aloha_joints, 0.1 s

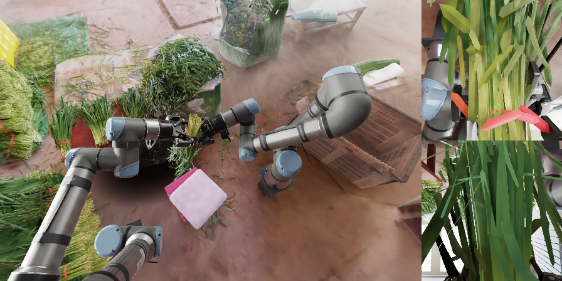R joints -29 -80 -142 25 116 172, 243 -17 591, 2 96 -26, -100 2 1, 60. L joints -113 -68 -120 -51 41 -128, 241 -38 643, 1 -82 -57, 100 1 0, 79. Camera -183 61 1347, 44 -19 -88, -39 -92 0
[-1.977, -1.193, -2.096, -0.893, 0.723, -2.240, 0.91, -0.498, -1.403, -2.471, 0.436, 2.032, 3.005, 0.69]

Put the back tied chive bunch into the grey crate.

[-1.978, -1.193, -2.097, -0.891, 0.723, -2.241, 1.00, -0.504, -1.395, -2.473, 0.427, 2.033, 2.996, 0.23]
